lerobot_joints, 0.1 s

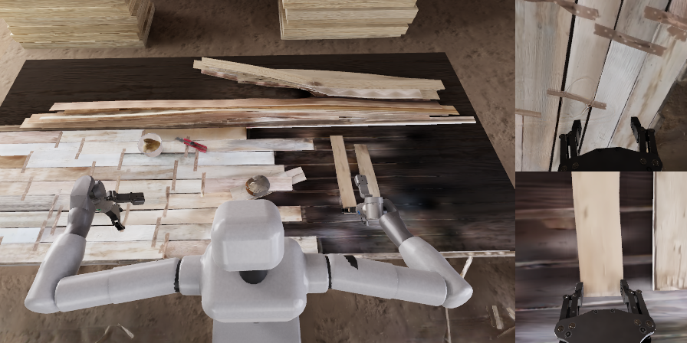R joints 111 102 -137 -114 98 45 -22, 330 -426 25, 35 0 -93, 1 -100 0, 53. L joints -68 100 78 -99 -6 18 -80, 278 533 109, 1 0 -100, -95 -32 -1, 71. Camera -151 -12 1224, 50 -1 -87, -2 -100 0
{"right_j1.pos": 111.3, "right_j2.pos": 101.7, "right_j3.pos": -136.9, "right_j4.pos": -114.1, "right_j5.pos": 97.9, "right_j6.pos": 45.5, "right_j7.pos": -22.5, "right_grip.pos": 73, "left_j1.pos": -67.9, "left_j2.pos": 100.4, "left_j3.pos": 77.9, "left_j4.pos": -99.4, "left_j5.pos": -5.7, "left_j6.pos": 18.0, "left_j7.pos": -79.5, "left_grip.pos": 98}

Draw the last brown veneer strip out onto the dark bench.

{"right_j1.pos": 111.2, "right_j2.pos": 101.5, "right_j3.pos": -137.6, "right_j4.pos": -113.8, "right_j5.pos": 97.6, "right_j6.pos": 44.6, "right_j7.pos": -22.2, "right_grip.pos": 48, "left_j1.pos": -67.9, "left_j2.pos": 100.4, "left_j3.pos": 77.9, "left_j4.pos": -99.4, "left_j5.pos": -5.7, "left_j6.pos": 18.0, "left_j7.pos": -79.5, "left_grip.pos": 100}
